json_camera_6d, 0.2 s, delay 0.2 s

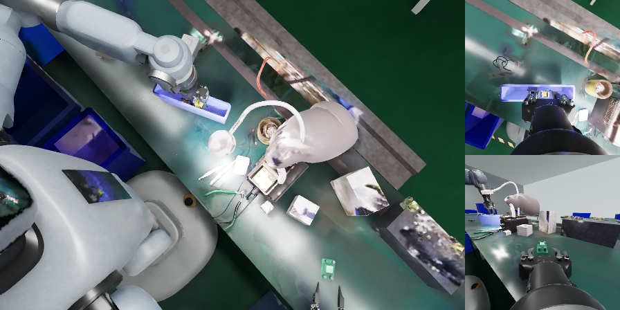R 291 400 925, 15 -88 45, 99 15 -4, 61. L -107 -173 962, 10 14 99, 93 34 -14, 42. Camera 1010, 0 -19 -98
{"right": {"position": [0.291, 0.400, 0.925], "rotation": [0.036, -0.455, -0.890, 0.988, 0.152, -0.037], "gripper": 0.061}, "left": {"position": [-0.107, -0.173, 0.962], "rotation": [0.357, -0.930, 0.092, 0.929, 0.343, -0.139], "gripper": 0.042}}

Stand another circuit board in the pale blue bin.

{"right": {"position": [0.294, 0.381, 0.939], "rotation": [0.036, -0.452, -0.891, 0.988, 0.149, -0.036], "gripper": 0.056}, "left": {"position": [-0.105, -0.168, 0.994], "rotation": [0.360, -0.929, 0.090, 0.931, 0.351, -0.101], "gripper": 0.015}}
